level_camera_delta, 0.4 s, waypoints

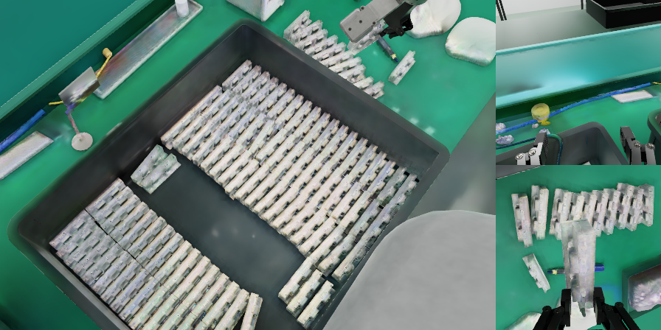R 258 704 650, -11 94 31, -59 -31 74, 22. L -427 555 -6, -57 24 79, 81 -1 59, 72. Camera 907, 0 90 44, 100 0 0

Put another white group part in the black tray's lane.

R362475437504492507478
